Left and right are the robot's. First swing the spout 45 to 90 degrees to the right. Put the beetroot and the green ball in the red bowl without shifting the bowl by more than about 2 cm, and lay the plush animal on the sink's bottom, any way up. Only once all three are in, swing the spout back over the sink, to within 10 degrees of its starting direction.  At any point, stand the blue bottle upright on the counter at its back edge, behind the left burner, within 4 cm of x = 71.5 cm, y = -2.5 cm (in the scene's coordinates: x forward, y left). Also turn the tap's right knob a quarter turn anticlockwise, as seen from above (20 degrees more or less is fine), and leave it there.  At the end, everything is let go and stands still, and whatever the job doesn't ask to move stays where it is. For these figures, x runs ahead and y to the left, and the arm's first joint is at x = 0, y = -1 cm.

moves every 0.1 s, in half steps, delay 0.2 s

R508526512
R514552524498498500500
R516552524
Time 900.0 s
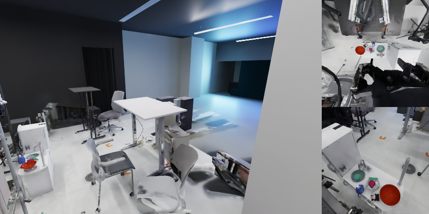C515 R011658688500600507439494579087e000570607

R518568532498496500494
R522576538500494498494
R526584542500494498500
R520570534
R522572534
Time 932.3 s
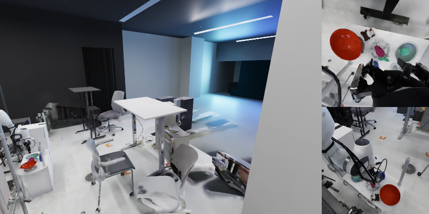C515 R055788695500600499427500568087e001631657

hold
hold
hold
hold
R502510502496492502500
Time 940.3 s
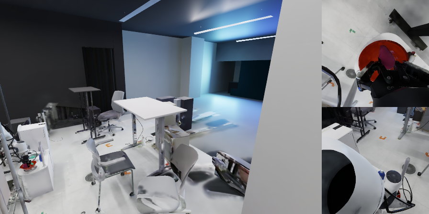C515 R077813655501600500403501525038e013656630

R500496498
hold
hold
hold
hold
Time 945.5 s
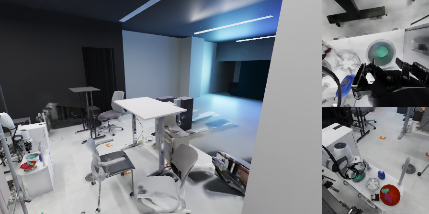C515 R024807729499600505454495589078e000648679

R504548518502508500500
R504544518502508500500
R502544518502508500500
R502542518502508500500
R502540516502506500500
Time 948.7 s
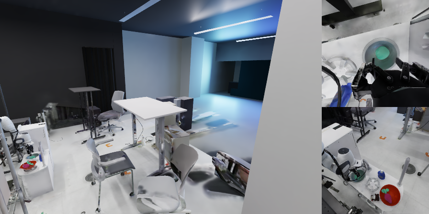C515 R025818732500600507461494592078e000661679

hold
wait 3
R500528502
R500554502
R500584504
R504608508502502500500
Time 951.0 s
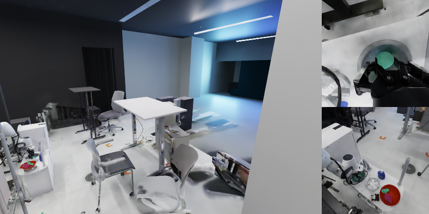C515 R025835732497600506462494592059e000679676

R506514504
R506514504
R506482504
R506450504
R506402504502502496490
R506358504500506496490
R506322496500514498490
R500350490498512500490
R498344478498516500490
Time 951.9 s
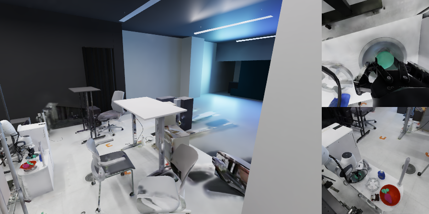C515 R026827733499600507463493593059e000671677

R513354448496520500490
R529354424496526500490
R543380410496524498490
R549406406498522500490
R549432406500520500490
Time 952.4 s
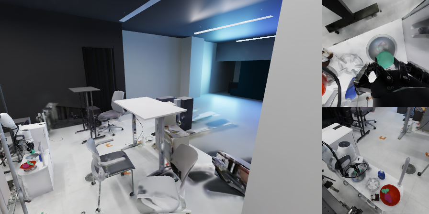C515 R031804729499600505474495596059e000648679

R533454430500516500490
R535466436502514500490
R539472440502512498490
R547476438502514498490
R540476450502510498490
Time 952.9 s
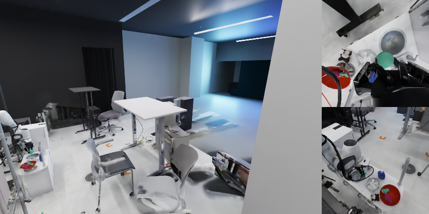C515 R041796713499600503486497599059e000638672

R547476446502510498490
R549476444502510498490
R555476437502512498490
R544476450502508498490
R547476448502510500490
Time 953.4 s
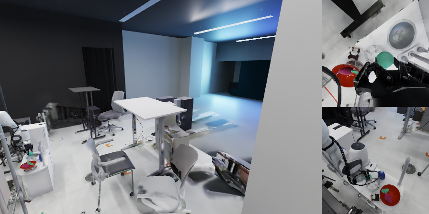C515 R050796701499600502496498600059e000638667

R549476448502510500490
R557478443502512500490
R548478456502508500490
R554480455504508500490
R556482453504510500490
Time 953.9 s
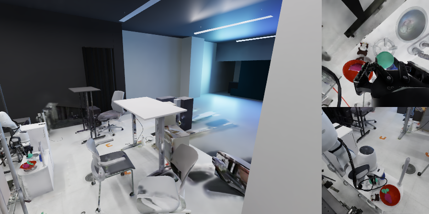C515 R059796688500600501505499600059e000638662

R563482445502512500490
R554484457502508500490
R558488455502508500490
R560492455504510500490
R567494447502512500490
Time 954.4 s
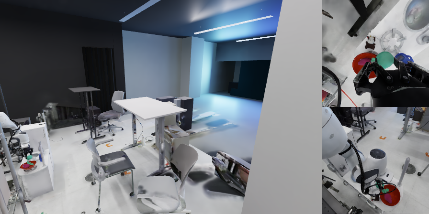C515 R068794676499600500514500599059e003638656

R558498457502510498490
R560500453502510498490
R562502453502510498490
R569504447502512498490
R560504459502510498490
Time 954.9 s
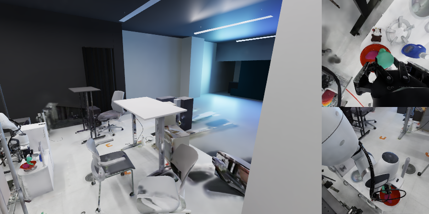C515 R076793665498600499522501598059e006639650

R556522465504508498490
R548536476504506498490
R544546482
R540546486502502496490
R534534496
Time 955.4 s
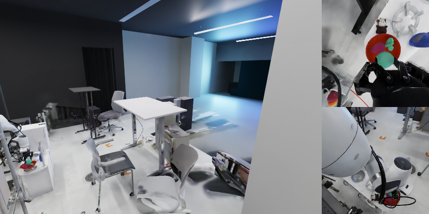C515 R084796655498600499529502596059e009644645

R528530502
R524524508
R522522510
R520520510
R520520508
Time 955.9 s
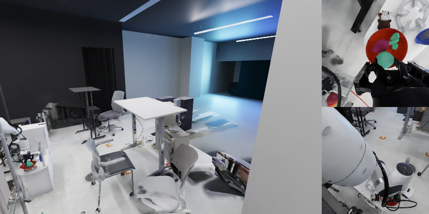C515 R086803653498600499529502596059e010652643

R520520508
R520520508
R518514508
R518508506
R518502506
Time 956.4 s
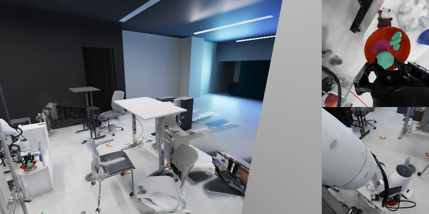C515 R087807653498600499529502596059e010656643

R518500506
R516498508
R516498508
R512498506
R508498504
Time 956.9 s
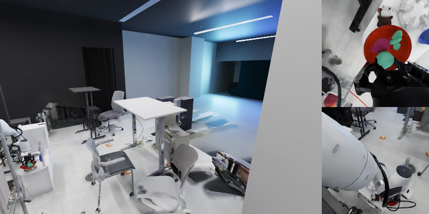C515 R088807653499600499529501596059e010658643

R504500502
hold
hold
hold
hold
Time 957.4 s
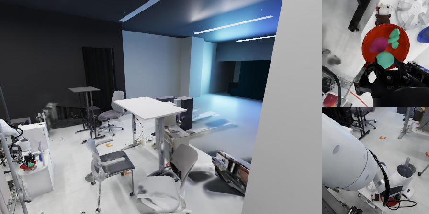C515 R089807654500600500529500596059e010658643

R500498500500500500517
R500498500500500500517
R500498500500500500517
R500496500500500500512
R500472500
R500448500
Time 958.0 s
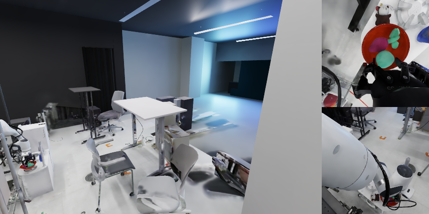C515 R089807654500600500530500596074e010658643

R476420506500502498500
R450398512498504496500
R416412517496506496500
R390434525496504496500
R380456525494504496500
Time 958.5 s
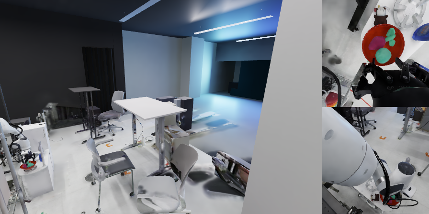C515 R090800655501600500531499595076e009652644

R374470525494506496506
R376476523494506494506
R386474521496506494500
R388480521496506492500
R396484519498506492500
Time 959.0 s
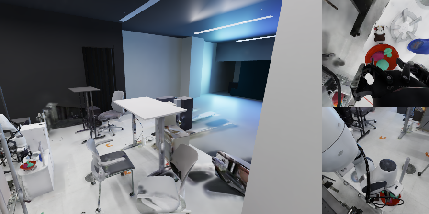C515 R073797660503600498533501594082e006640651

R406488517498506494500
R426488513498504494500
R448496507498504494500
R464500506498504494500
R474506504498504494500
